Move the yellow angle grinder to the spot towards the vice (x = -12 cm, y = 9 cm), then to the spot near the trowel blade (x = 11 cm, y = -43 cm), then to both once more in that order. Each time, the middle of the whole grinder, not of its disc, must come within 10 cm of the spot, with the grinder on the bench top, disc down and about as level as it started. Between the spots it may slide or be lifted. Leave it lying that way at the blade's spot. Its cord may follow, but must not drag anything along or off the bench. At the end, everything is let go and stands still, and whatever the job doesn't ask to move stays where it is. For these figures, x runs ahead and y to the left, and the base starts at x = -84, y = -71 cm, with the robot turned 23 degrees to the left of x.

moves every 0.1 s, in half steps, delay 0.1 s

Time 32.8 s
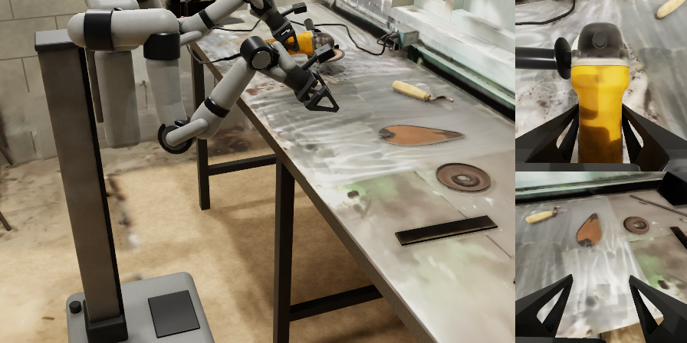C531 R547662603580559511513500401089e450678590 L533678742562578505509500400058e431658719

L552484353499512496490
L551482348497512495490
L550482344497514495490e543498432
L547488343496514499490e541492431
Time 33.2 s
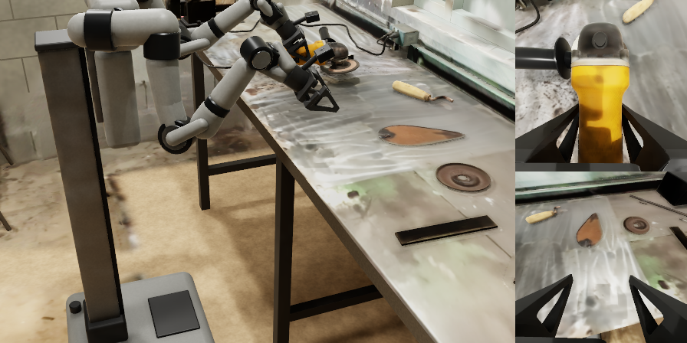C531 R547662603580559511513500401089e450678590 L541677718563578503503501400058e438661707

L547488343496514499490
L547478341496514494490
L547470343496514492490
L543474346494516492490
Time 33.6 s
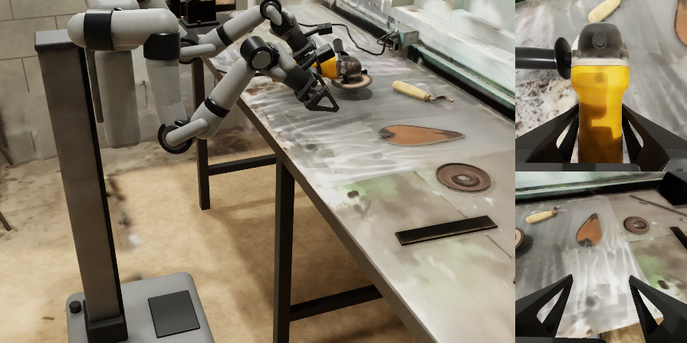C531 R547662603580559511513500401089e450678590 L548679695561579499498501400058e445659695

L533480366496514494490
L527478383497512497490
L521476410497508495490
L518472426498508493490
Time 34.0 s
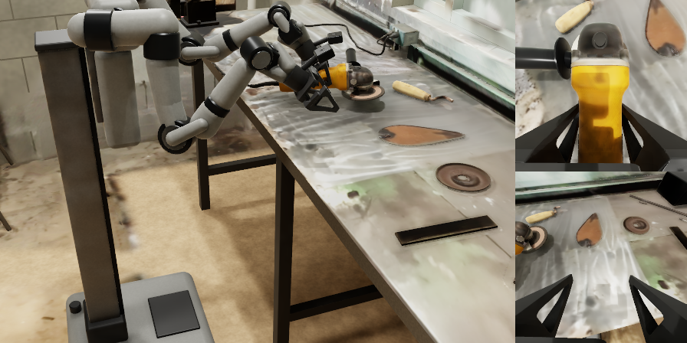C531 R547662603580559511513500401089e450678590 L553680677561579496493500400058e449657685

L513466445496508492490
L509470452497508495490
L505472458497506495490
L505470458496506494490
